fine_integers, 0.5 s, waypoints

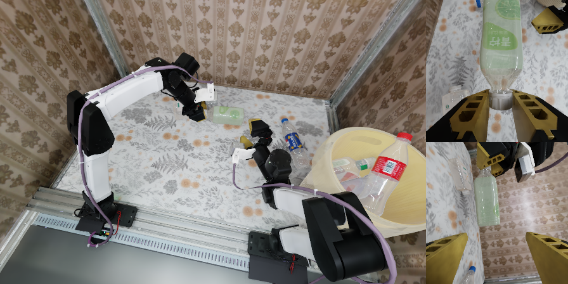R 328 -142 193, 84 54 2, 6 -15 99, 93. L 383 27 179, 11 -52 -85, -98 -18 -2, 30. Camera -92 -100 751, 53 10 -84, 19 -98 0
32828,-14192,19274,10223,15534,17382,9316,38305,2675,17936,20979,-17522,6163,3023

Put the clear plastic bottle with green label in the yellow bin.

32653,-13355,19029,8699,15889,17604,9400,36167,1529,20324,20592,-18127,6218,0
